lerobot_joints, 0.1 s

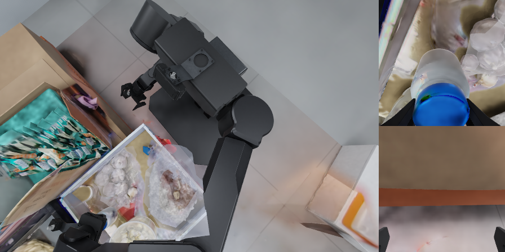R joints 34 8 -3 -110 0 -3 21, 360 -268 -191, 83 -9 -56, -1 -99 16, 99. L joints 107 -25 -116 67 107 -22 -77, 664 150 141, 1 -1 -100, -86 -51 -1, 46. Torso joints 200. Base. Camera 288 168 801, -10 -11 -99, -76 65 0
{"right_j1.pos": 34.1, "right_j2.pos": 8.1, "right_j3.pos": -2.6, "right_j4.pos": -110.2, "right_j5.pos": 0.1, "right_j6.pos": -2.9, "right_j7.pos": 20.8, "right_grip.pos": 99, "left_j1.pos": 106.8, "left_j2.pos": -24.7, "left_j3.pos": -116.2, "left_j4.pos": 66.6, "left_j5.pos": 107.0, "left_j6.pos": -22.4, "left_j7.pos": -77.5, "left_grip.pos": 46, "t1.pos": 200.0, "forward.pos": 0.0, "left.pos": 0.0, "turn_left.pos": 0.0}

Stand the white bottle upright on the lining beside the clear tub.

{"right_j1.pos": 34.1, "right_j2.pos": 8.1, "right_j3.pos": -2.6, "right_j4.pos": -110.2, "right_j5.pos": 0.1, "right_j6.pos": -2.9, "right_j7.pos": 20.8, "right_grip.pos": 99, "left_j1.pos": 106.5, "left_j2.pos": -25.5, "left_j3.pos": -116.6, "left_j4.pos": 67.0, "left_j5.pos": 106.4, "left_j6.pos": -23.7, "left_j7.pos": -77.1, "left_grip.pos": 35, "t1.pos": 200.0, "forward.pos": 0.0, "left.pos": 0.0, "turn_left.pos": 0.0}
